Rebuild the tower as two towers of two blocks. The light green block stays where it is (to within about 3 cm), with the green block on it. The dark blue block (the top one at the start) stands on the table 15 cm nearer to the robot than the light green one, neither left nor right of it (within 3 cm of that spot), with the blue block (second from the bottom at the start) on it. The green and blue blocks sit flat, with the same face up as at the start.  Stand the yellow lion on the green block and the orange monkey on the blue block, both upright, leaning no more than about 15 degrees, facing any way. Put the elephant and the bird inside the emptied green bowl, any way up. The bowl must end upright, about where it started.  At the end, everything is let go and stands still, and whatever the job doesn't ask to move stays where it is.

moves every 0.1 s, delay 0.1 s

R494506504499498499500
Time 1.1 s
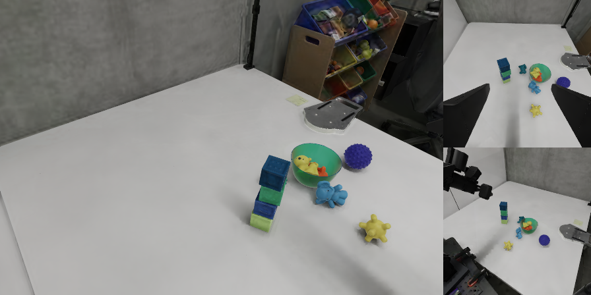C540 R582558342450564559577500564086

R488512507498497497500
R475526515497493494500
R464536522496490492500
R458544526495488491500
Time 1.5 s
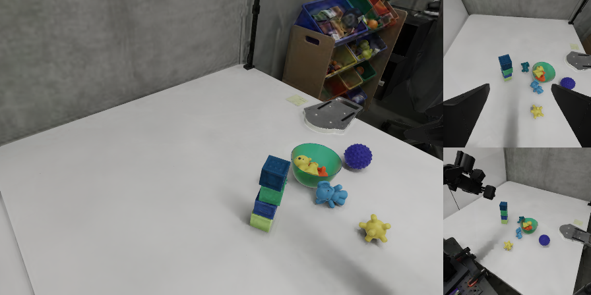C540 R573568348450570551570498571086

R457544527494488491500
R456544527494489491495
R456544526494489492495
R457544527494488493500
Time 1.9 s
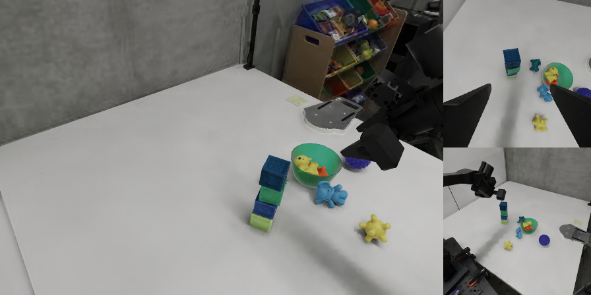C540 R553589360453581535556497583080

R457544527494488493500
R460542524495490494500
R463541521495492495500
R476530514497495497500
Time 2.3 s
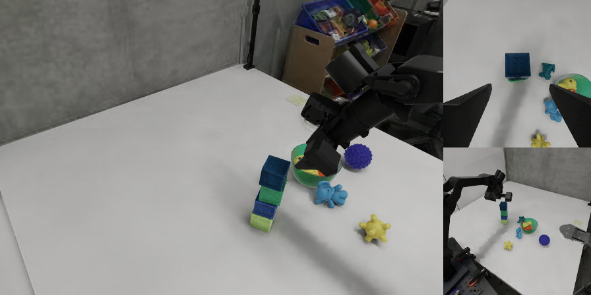C540 R539605369455586523545500589081

R487518507
R495507503
R498501501
hold
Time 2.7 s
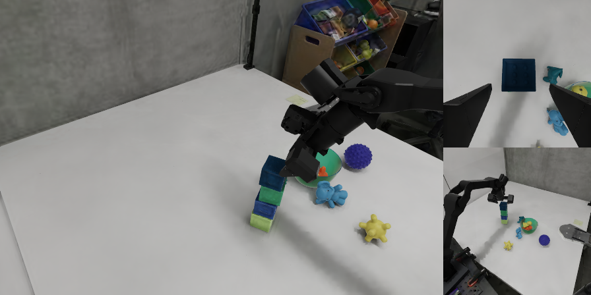C540 R536610370456587521543500590081

hold
R498502501
R496506501
R492514502
R489521503500501501500
R488521504
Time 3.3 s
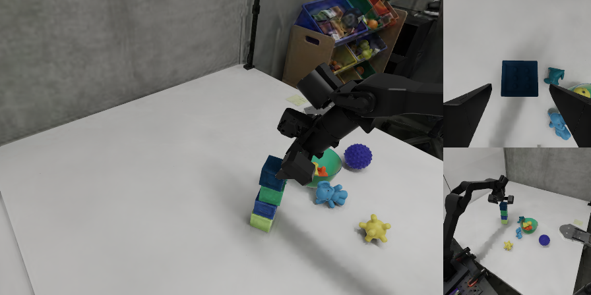C540 R533616371455587521544500590081

R490519504
R493512503
R496509502
R498503501501500500461
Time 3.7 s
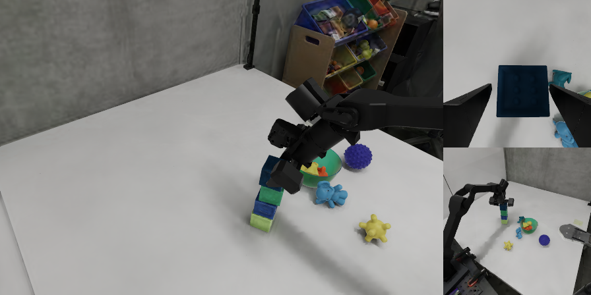C540 R531620372455587521544500590081

R499501500500500500461
R500501500500500499476
hold
hold
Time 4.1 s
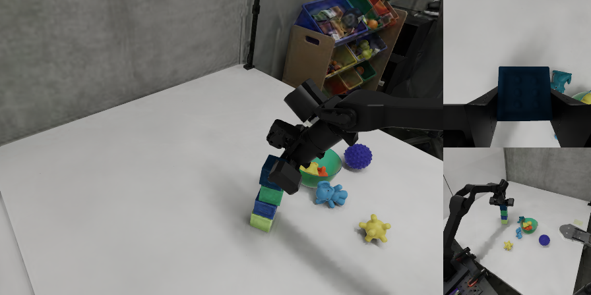C540 R531621373456587522544500590046

hold
R500494500500500500506
R500488500
R507481492503502499500
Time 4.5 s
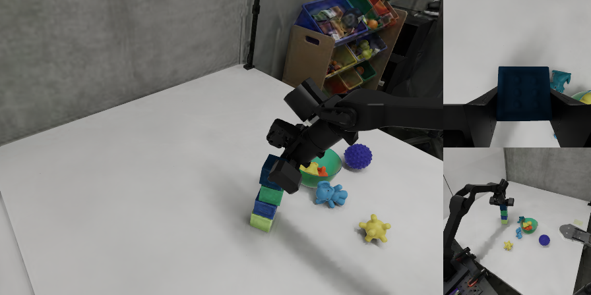C540 R531619373456587522544500590046

R514476484507503498500
R527485470512505497500
R536496461516506497500
R534518460510503497500
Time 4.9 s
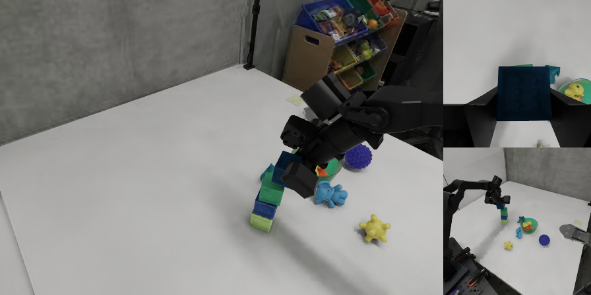C540 R540613361460584537548485586046

R527532466503499498500
R519548474496496500500
R515559477491494501500
R512563478489493502500
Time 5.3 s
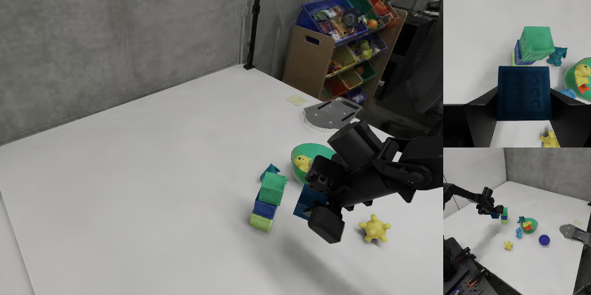C540 R549629350459585533545487588046

R512564478489493501500
R508555485493496501500
R504546491496498501500
R501530497
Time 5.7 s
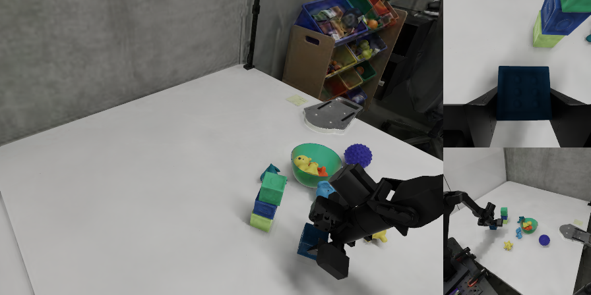C540 R553653343456587521540498592046

R501518499
R500507500
R500502500
hold
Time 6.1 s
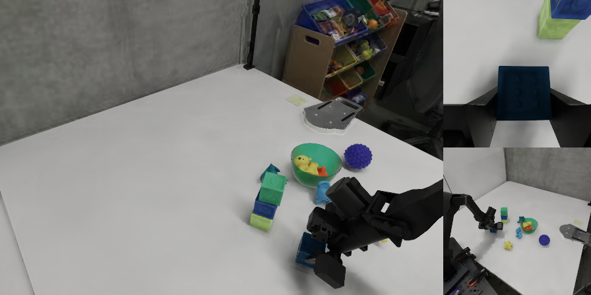C540 R553656343456587521539498592046

hold
R500508501499500499500
R499514503499500498500
R499513501
R499509500
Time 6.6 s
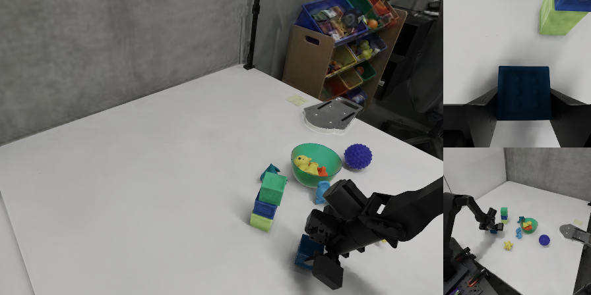C540 R553660343457588520540499592046

R500505500500500500534
R500502500500499500534
R500500500500500500522
hold
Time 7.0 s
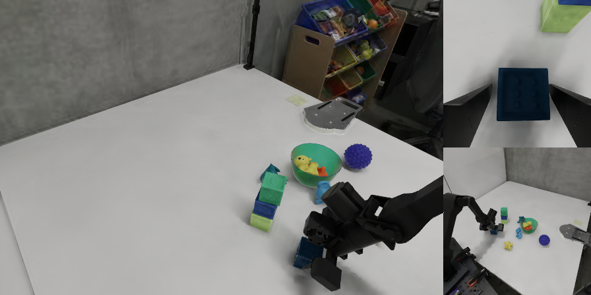C540 R552661343457588520539499592081

hold
hold
hold
R504496499
R508491498
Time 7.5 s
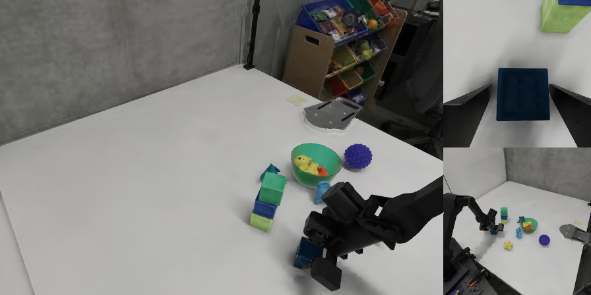C540 R553660343457588520539498592079

R512479498
R515470498501500500500
R506460508506501502500
R495455518509503503500
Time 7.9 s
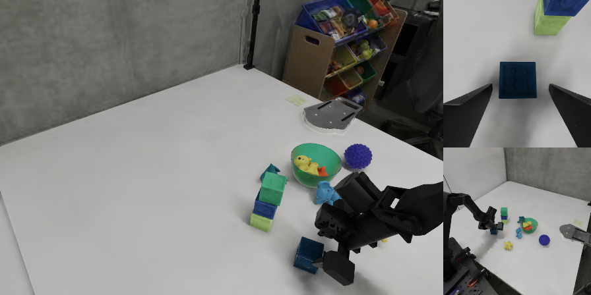C540 R557649343456587522540497592079

R483449529510504504500
R476447535509503504500
R471451539501499500500
R470455541494495496500
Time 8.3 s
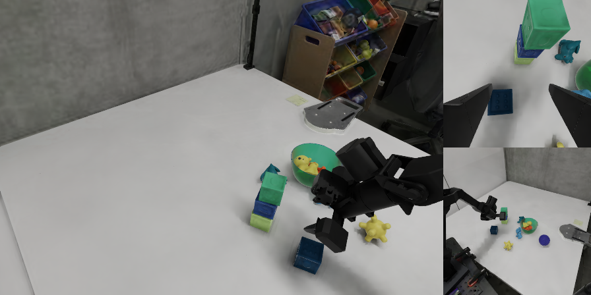C540 R548629358453582534544488589079

R471468537489492495500
R473481531487491495500
R479498519492495498500
R488510507497499499500
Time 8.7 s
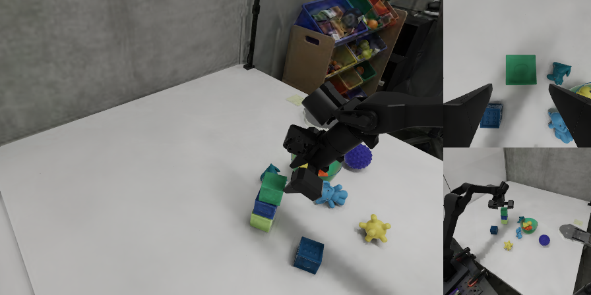C540 R538620370456588516534500594079

R495510501
R498504500
hold
hold
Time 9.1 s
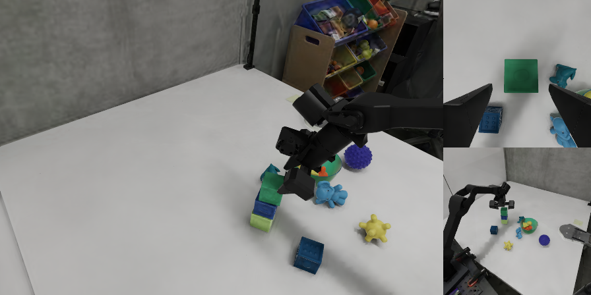C540 R536624370457589516534500594079

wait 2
R499503501
R497506502
R493514504
R490520504500499500500
R490520504
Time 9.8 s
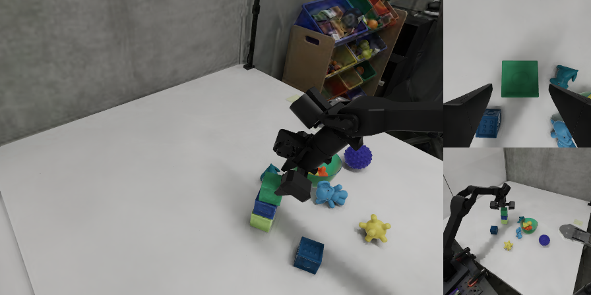C540 R534630372457589515534500594079

R491518503
R494511503
R496507502
R498503501500500501463
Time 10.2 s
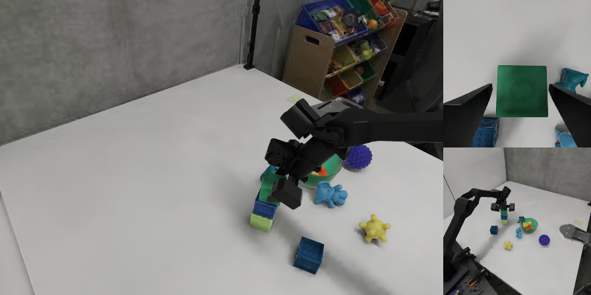C540 R531634372456589515533500594072

R498501500500500501463
R499501500500500500478
R500500500500500500494
R500500500500500500495
